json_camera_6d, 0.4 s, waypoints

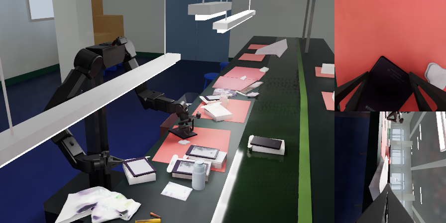R -222 246 1606, 98 -7 19, -1 -94 -33, 0. L 139 126 1980, 36 91 21, -31 33 -89, 91. Camera 821, 0 -94 -34
{"right": {"position": [-0.222, 0.246, 1.606], "rotation": [-0.202, -0.324, 0.924, -0.005, -0.943, -0.331], "gripper": 0.000}, "left": {"position": [0.139, 0.126, 1.980], "rotation": [0.880, -0.250, -0.404, -0.315, 0.331, -0.890], "gripper": 0.091}}

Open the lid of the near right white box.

{"right": {"position": [-0.226, 0.254, 1.603], "rotation": [-0.223, -0.332, 0.917, 0.013, -0.941, -0.338], "gripper": 0.019}, "left": {"position": [0.109, 0.138, 1.987], "rotation": [0.879, -0.223, -0.422, -0.340, 0.328, -0.881], "gripper": 0.090}}
